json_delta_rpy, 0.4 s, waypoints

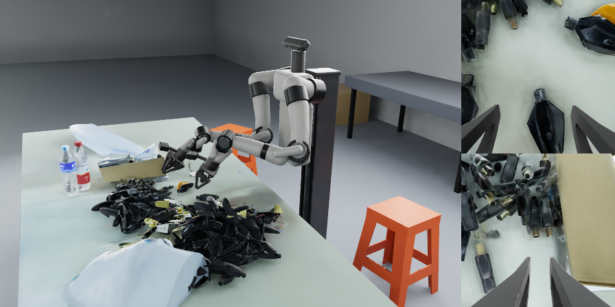R 565 -137 74, 69 -20 -70, -6 -97 21, 18. L 457 76 82, 41 -28 -87, -56 -83 0, 64. Camera 903 1706 830, -32 -88 -34, -94 34 0

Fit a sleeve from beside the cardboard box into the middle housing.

{"right": {"position": {"x": 40.1, "y": -6.8, "z": -43.0}, "rotation": {"roll": 0.1, "pitch": 0.0, "yaw": 4.0}}, "left": {"position": {"x": -29.2, "y": 5.7, "z": -46.0}, "rotation": {"roll": 0.3, "pitch": 0.2, "yaw": -1.0}, "grip": 0.73}}
